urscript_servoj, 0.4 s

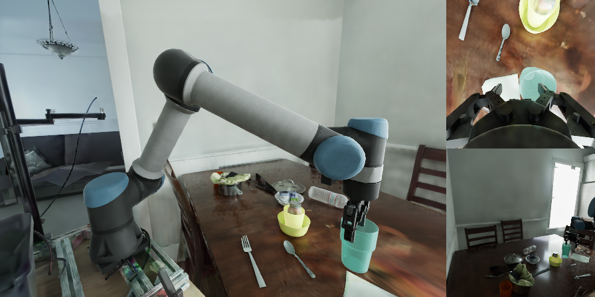R joints -247 -55 82 -118 -89 -147, 588 395 139, 0 2 -100, 17 98 2, 85. Camera 602 -158 475, -63 74 -21, 77 64 -4
servoj([-4.3186, -0.9553, 1.4395, -2.0657, -1.5502, -2.5739])
rq_move(1)

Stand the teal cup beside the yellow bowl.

rq_move(127)
